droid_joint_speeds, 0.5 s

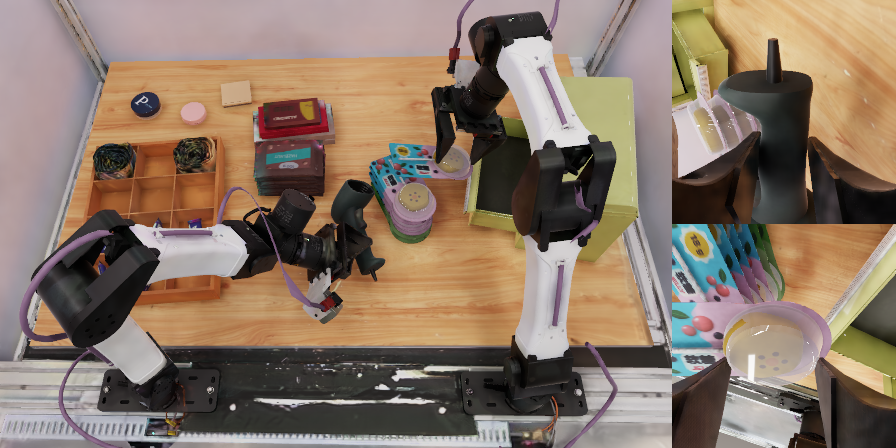R joints 8 124 124 -87 -15 2, 378 -207 162, 1 27 -96, 12 -96 -27, 62. L joints -46 93 41 8 33 113, 237 -35 75, 2 -81 -58, -11 58 -81, 35. Camera -187 -27 936, 48 3 -88, 1 -100 -3

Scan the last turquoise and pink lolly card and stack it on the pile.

[0.05, -0.08, -0.14, 0.04, -0.04, 0.37, 0.44, 0.00, 0.00, 0.00, 0.00, 0.00, 0.00, 1.00]
